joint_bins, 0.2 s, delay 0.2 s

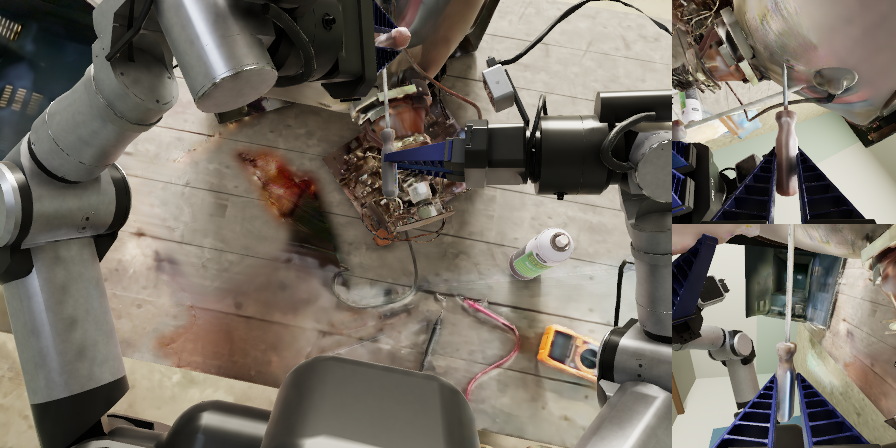R joints -61 -47 13 -86 -126 78 -58, 396 -12 378, -4 98 -21, 12 -21 -97, 21. L joints -103 52 -37 -80 87 85 -65, 509 13 445, 50 -46 -74, 87 25 43, 20. Camera 132 9 1023, 26 5 -96, 18 -98 0

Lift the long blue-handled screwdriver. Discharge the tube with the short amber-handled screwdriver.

128 128 128 128 128 128 128 0 130 128 128 127 128 127 128 0
